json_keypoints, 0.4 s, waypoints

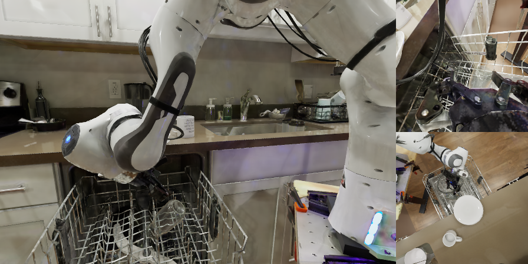R 541 -6 -90, -14 -78 -61, -78 47 -41, 83. Camera 184 526 224, 39 -90 -21, -92 -40 0
{"arm": {"points": [558.2, 87.3, -15.8, 581.1, -30.0, -68.2, 500.8, 18.6, -110.8]}}

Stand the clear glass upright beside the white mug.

{"arm": {"points": [588.8, 97.8, -56.1, 587.9, -16.4, -119.6, 522.1, 52.9, -159.1]}}
